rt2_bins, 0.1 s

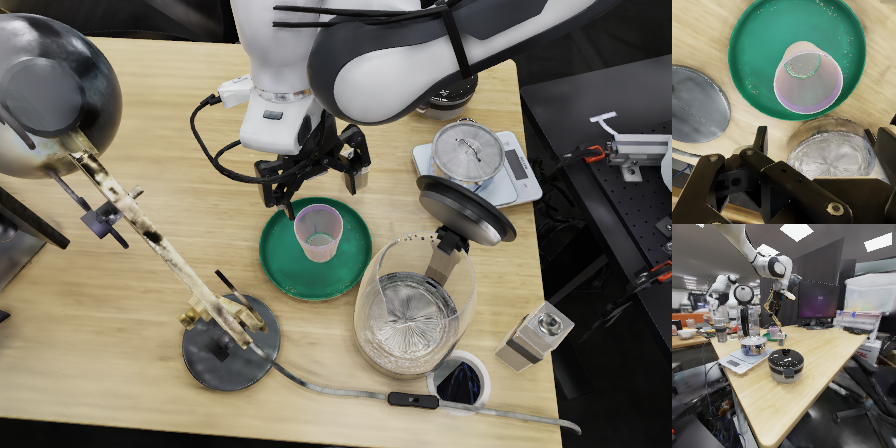R 700 -57 162, -4 23 -97, -99 -16 0, 89. Camera 777 280 772, -13 -44 -89, -96 29 0

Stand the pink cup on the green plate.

0 128 128 128 128 128 128 1
